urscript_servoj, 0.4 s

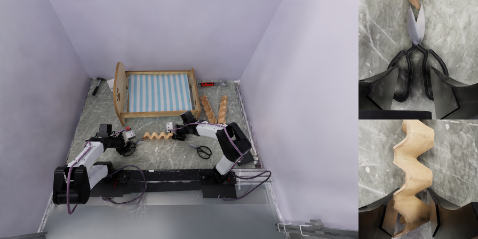R joints 35 95 45 -9 -32 -55, 249 -51 23, 6 69 -72, 98 9 17, 42. L joints 1 57 18 -28 38 53, 178 226 19, 33 -61 -72, -87 -49 1, 52. Camera -193 -20 974, 51 -5 -86, 0 -100 6
servoj([0.6057, 1.6571, 0.7844, -0.1587, -0.5571, -0.9655]) # right
rq_move(130) # right
servoj([0.0205, 0.9867, 0.3205, -0.4928, 0.6552, 0.9317]) # left
rq_move(101) # left

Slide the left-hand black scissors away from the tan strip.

servoj([0.5508, 1.6273, 0.7973, -0.2131, -0.5966, -1.0226]) # right
rq_move(138) # right
servoj([0.0746, 1.0014, 0.3339, -0.5399, 0.6964, 1.0348]) # left
rq_move(99) # left
